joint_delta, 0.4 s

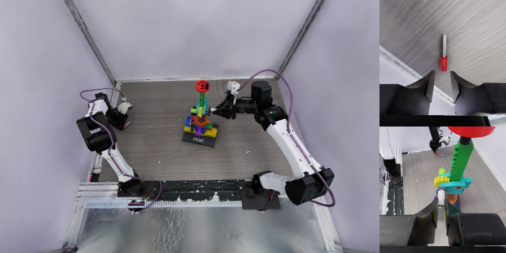R joints 17 69 69 -27 -54 -23, 268 -83 317, 25 93 -25, 97 -26 2, 13. L joints 24 115 84 -51 13 61, 357 454 38, 20 -16 -97, -62 -78 0, 36. Camera -164 11 956, 49 2 -87, -1 -100 -3

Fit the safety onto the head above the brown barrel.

R500500500500500500487 L490514483537499499501
